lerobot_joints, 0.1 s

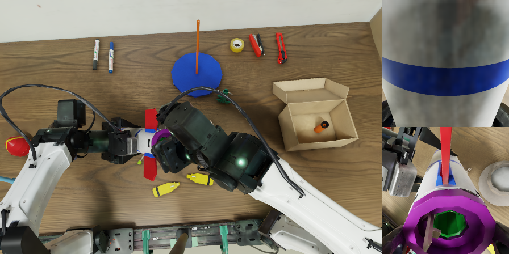R joints 49 74 75 -51 -6 22, 218 22 272, 32 55 -77, 54 -78 -32, 68. L joints -1 81 51 -43 50 96, 273 121 148, 17 -76 -63, -94 8 -34, 69. Camera 54 -25 835, 34 -2 -94, -7 -100 0
{"right_j1.pos": 49.4, "right_j2.pos": 74.0, "right_j3.pos": 75.3, "right_j4.pos": -51.5, "right_j5.pos": -6.3, "right_j6.pos": 21.8, "right_grip.pos": 70, "left_j1.pos": -1.4, "left_j2.pos": 81.5, "left_j3.pos": 50.6, "left_j4.pos": -42.8, "left_j5.pos": 50.1, "left_j6.pos": 96.0, "left_grip.pos": 71}

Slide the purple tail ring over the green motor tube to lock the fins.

{"right_j1.pos": 49.8, "right_j2.pos": 75.8, "right_j3.pos": 73.4, "right_j4.pos": -50.6, "right_j5.pos": -6.8, "right_j6.pos": 21.4, "right_grip.pos": 27, "left_j1.pos": -2.5, "left_j2.pos": 80.2, "left_j3.pos": 50.9, "left_j4.pos": -42.8, "left_j5.pos": 57.2, "left_j6.pos": 95.8, "left_grip.pos": 29}
